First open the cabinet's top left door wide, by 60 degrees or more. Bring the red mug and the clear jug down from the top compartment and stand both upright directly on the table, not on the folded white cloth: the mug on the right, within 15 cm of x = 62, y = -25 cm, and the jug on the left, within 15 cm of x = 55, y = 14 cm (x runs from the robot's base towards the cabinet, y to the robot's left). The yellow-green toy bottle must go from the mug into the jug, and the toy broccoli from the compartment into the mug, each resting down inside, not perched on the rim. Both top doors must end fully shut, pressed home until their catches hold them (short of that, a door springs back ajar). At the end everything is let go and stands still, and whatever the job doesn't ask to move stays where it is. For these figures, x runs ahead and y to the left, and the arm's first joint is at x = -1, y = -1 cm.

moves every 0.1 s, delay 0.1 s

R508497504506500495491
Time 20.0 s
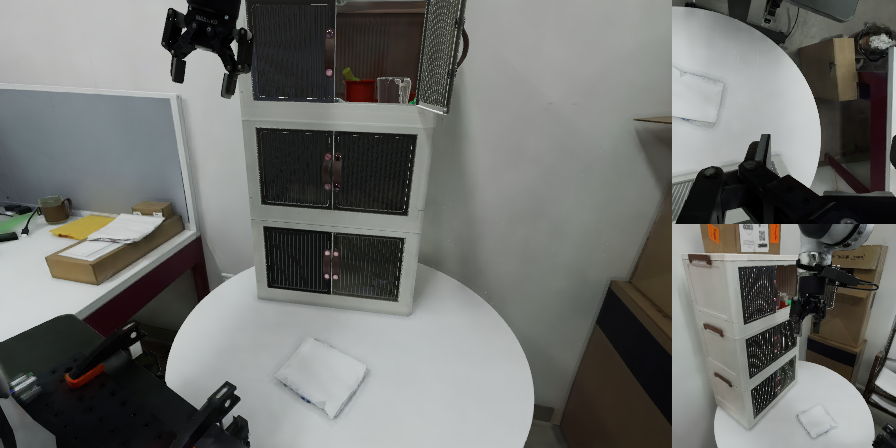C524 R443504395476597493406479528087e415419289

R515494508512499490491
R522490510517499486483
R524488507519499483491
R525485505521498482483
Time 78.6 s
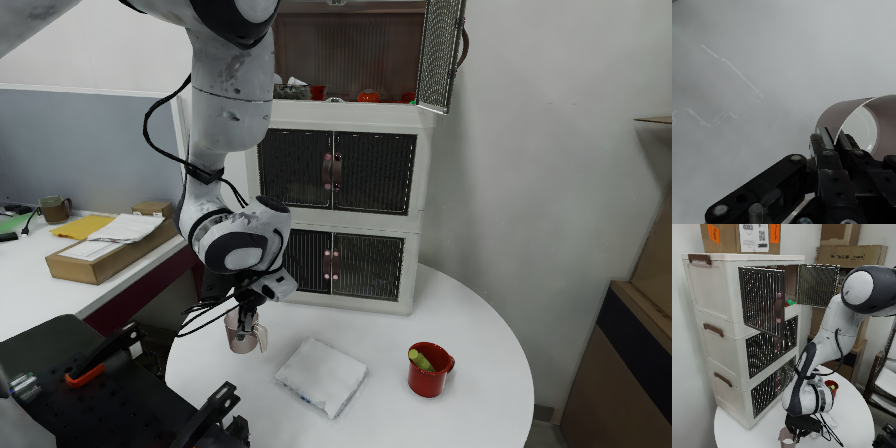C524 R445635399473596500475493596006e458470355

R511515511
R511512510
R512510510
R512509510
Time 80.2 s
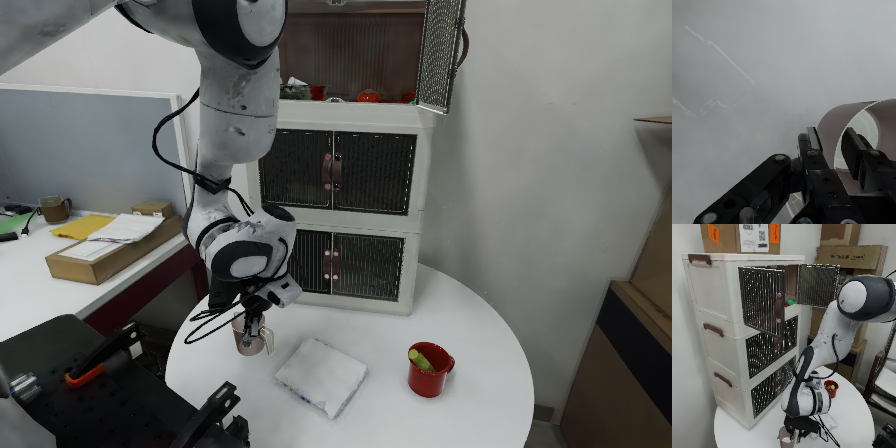C524 R448639402474596502476492597025e459475357

R501498501
R501498500
R501498500
R501498500
R501498500
R501498500
R501498499
R504484499
R507469499
R509450498
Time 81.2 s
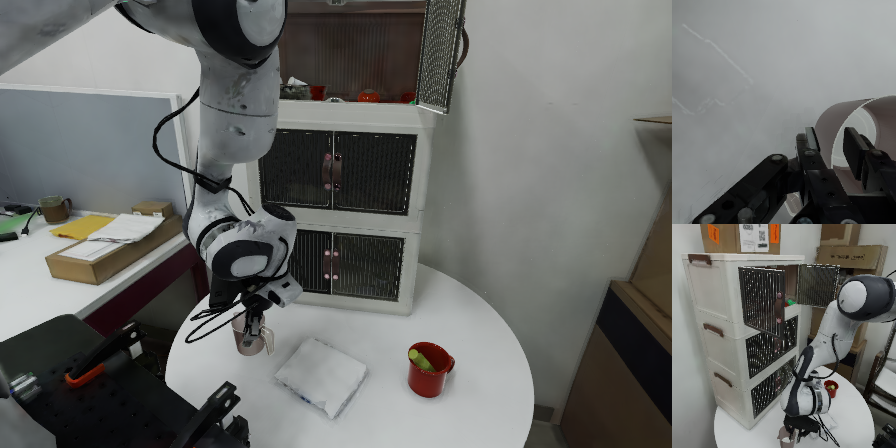C524 R449638403474597503476491597026e459472356

R508435493
R515427486499499500500
R523425480499499498500
R532443474499499495507
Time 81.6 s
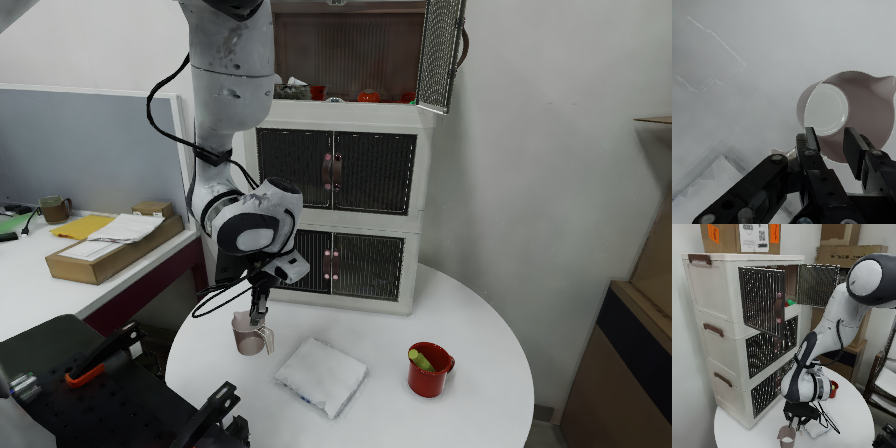C524 R454624405476597505476490596026e457462352

R537462470499499494507
R539479468499498493506
R526491473498497495500
R529496476499497494500
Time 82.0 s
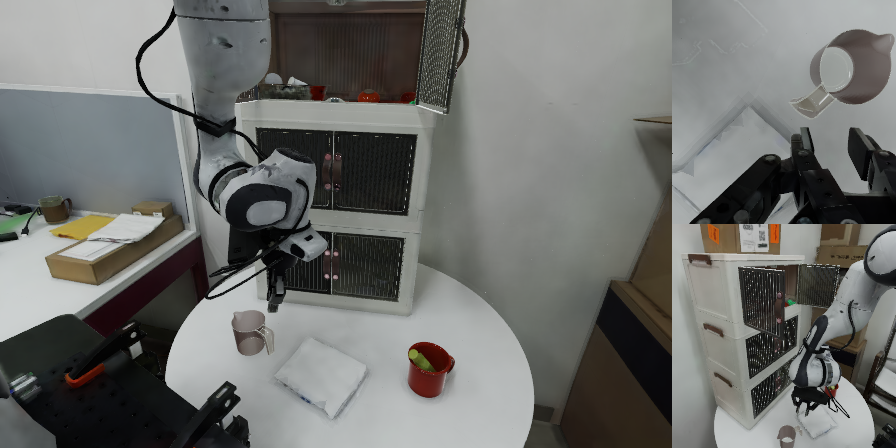C524 R468612400483598505476491597033e454451345

R532497479500496492500
R539497479501496490500
R531496482501497492500
R532496482501497492509
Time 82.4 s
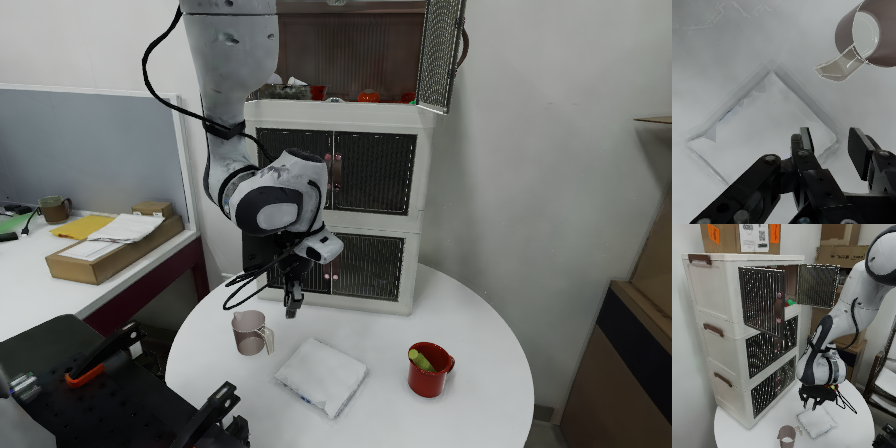C524 R478612395491599506475492596033e455451344

R534496482501496492509
R540496481501496490508
R531497483500496493500
R532498483501496492500
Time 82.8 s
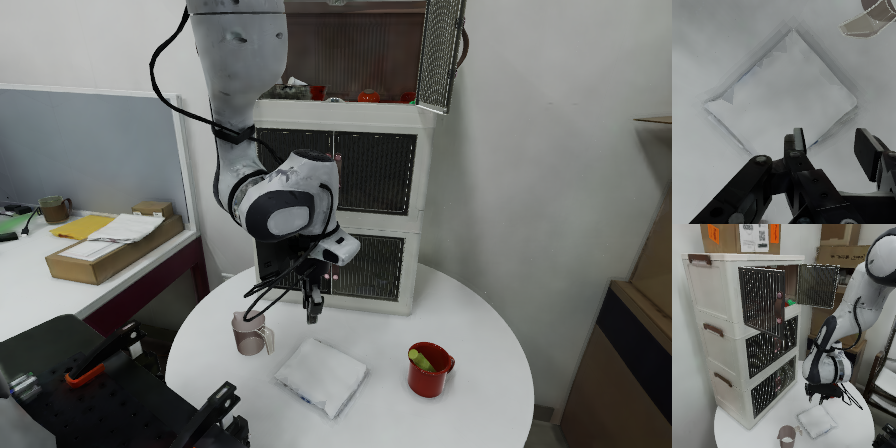C524 R490611392499600507473493596042e456451343

R534499485501496491500
R540501484501496490500
R531503486501497492500
R532506487501497492505
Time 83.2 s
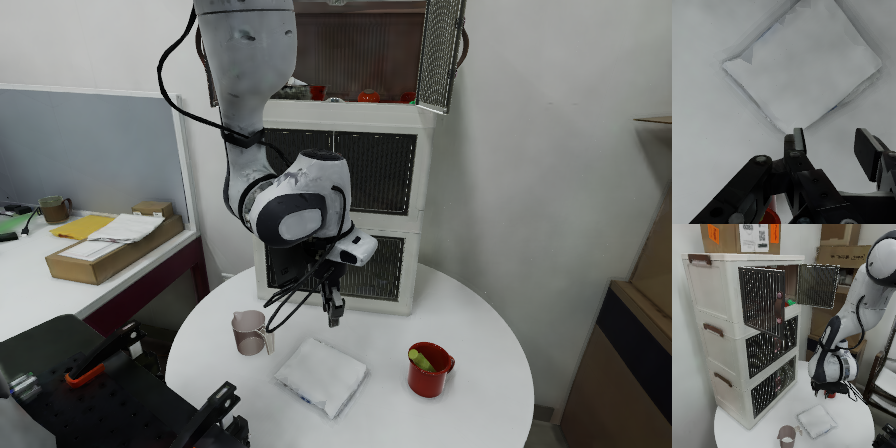C524 R500610389507599509472494596042e457451342

R536508488501496491505
R543509488501496490500
R535510491501496492500
R537512494501496491500
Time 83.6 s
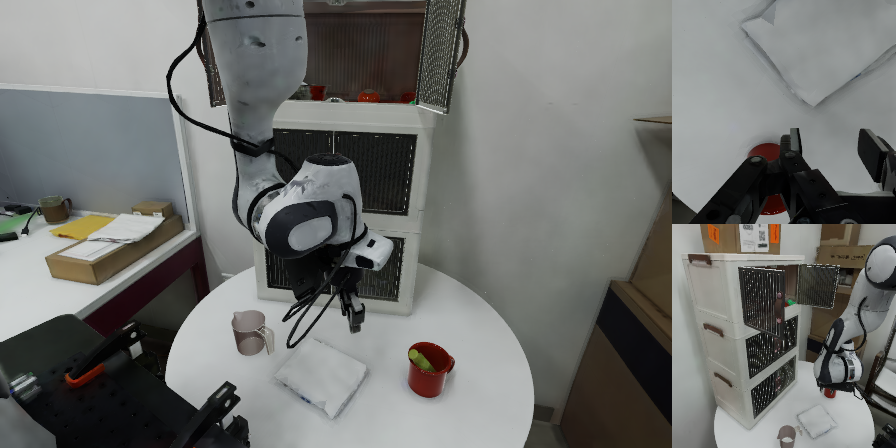C524 R512610384517598510470495595047e460453342

R540513495501496490500
R543514496501496489500
R536514497501496491500
R533514498500496492500
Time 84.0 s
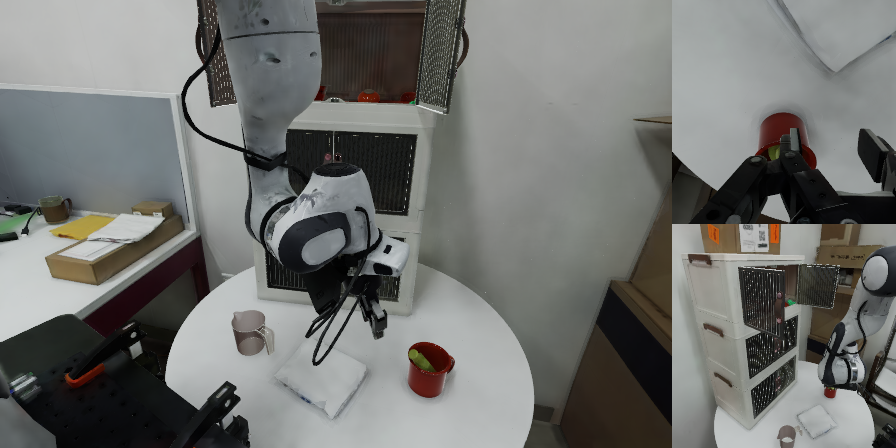C524 R523611382527596512469497595047e463458343

R529513499501496492500
R527512500501496493500
R523512500501496494500
R520511500500497495500
